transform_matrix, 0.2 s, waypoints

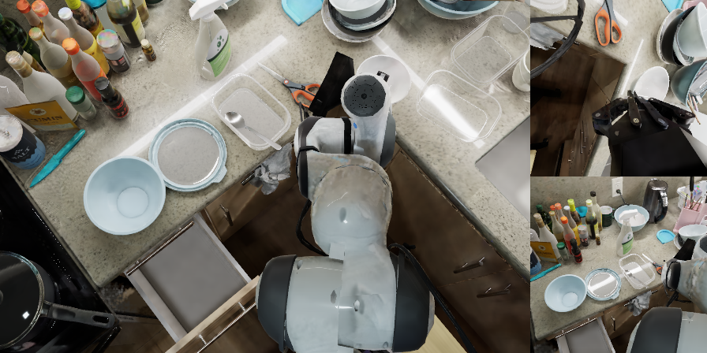R 468 -532 115, 15 -41 -90, 36 -83 44, 4. Camera 221 -22 1258, 22 -17 -96, -62 -78 0
matrix: 0.922 0.356 0.154 0.468 0.388 -0.826 -0.409 -0.532 -0.018 0.437 -0.899 0.115; gripper: 0.004

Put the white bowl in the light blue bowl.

matrix: 0.892 0.409 0.194 0.468 0.453 -0.801 -0.392 -0.485 -0.005 0.437 -0.899 0.148; gripper: 0.000
